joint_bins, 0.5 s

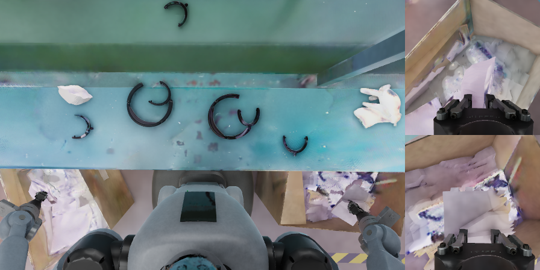R joints -148 45 63 99 83 -22 10, -45 -617 -97, 10 -21 -97, -61 -79 11, 37. L joints 143 -43 -64 -95 -106 20 -21, -16 646 -111, 9 24 -97, 84 -53 -5, 23. Camera 286 -14 1066, -4 1 -100, 0 -100 -1

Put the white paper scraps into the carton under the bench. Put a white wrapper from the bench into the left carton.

176 119 78 90 121 143 128 0 75 138 182 169 138 117 137 0
